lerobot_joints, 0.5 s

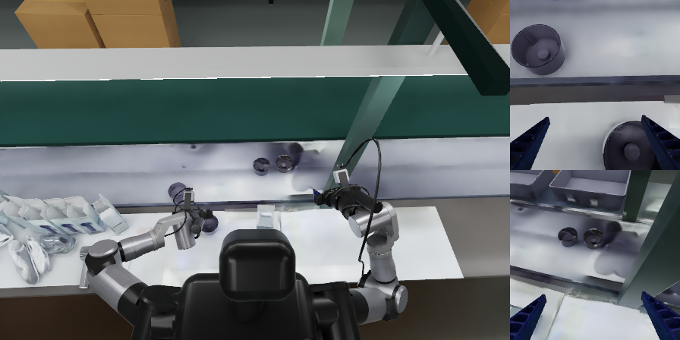R joints -18 -46 -27 -132 -59 90 -81, 439 -313 345, 78 23 -59, 26 -96 -2, 103. L joints -48 61 -66 -108 20 59 10, 477 219 92, 66 0 -75, 0 -100 0, 103. Camera -100 -6 1321, 54 -3 -84, -4 -100 2
{"right_j1.pos": -18.0, "right_j2.pos": -46.1, "right_j3.pos": -27.0, "right_j4.pos": -131.5, "right_j5.pos": -59.5, "right_j6.pos": 90.4, "right_j7.pos": -81.1, "right_grip.pos": 100, "left_j1.pos": -48.5, "left_j2.pos": 60.6, "left_j3.pos": -65.6, "left_j4.pos": -108.0, "left_j5.pos": 19.8, "left_j6.pos": 59.0, "left_j7.pos": 10.4, "left_grip.pos": 99}

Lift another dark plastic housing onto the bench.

{"right_j1.pos": -18.0, "right_j2.pos": -46.1, "right_j3.pos": -27.0, "right_j4.pos": -131.5, "right_j5.pos": -59.5, "right_j6.pos": 90.4, "right_j7.pos": -81.1, "right_grip.pos": 100, "left_j1.pos": -49.2, "left_j2.pos": 60.9, "left_j3.pos": -63.6, "left_j4.pos": -97.3, "left_j5.pos": 22.3, "left_j6.pos": 52.5, "left_j7.pos": 12.3, "left_grip.pos": 100}
